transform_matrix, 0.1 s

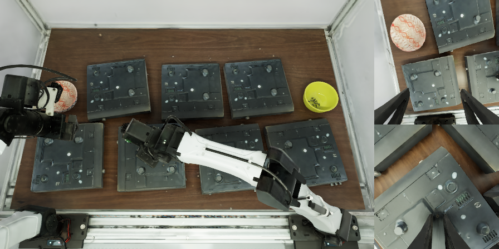R 230 124 52, 22 32 -92, 84 -54 1, 17. L 265 362 162, 32 -4 -95, -13 -99 0, 88. Camera -1 6 861, 36 0 -93, 0 -100 0
right matrix: 0.495 0.842 0.215 0.230 0.777 -0.539 0.323 0.124 0.388 0.007 -0.921 0.052; gripper: 0.017
left matrix: 0.937 -0.133 0.322 0.265 -0.126 -0.991 -0.043 0.362 0.324 0.000 -0.946 0.162; gripper: 0.088

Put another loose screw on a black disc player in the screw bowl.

right matrix: 0.491 0.844 0.216 0.230 0.775 -0.536 0.335 0.125 0.398 0.003 -0.917 0.047; gripper: 0.018
left matrix: 0.938 -0.133 0.321 0.265 -0.126 -0.991 -0.042 0.362 0.324 -0.001 -0.946 0.163
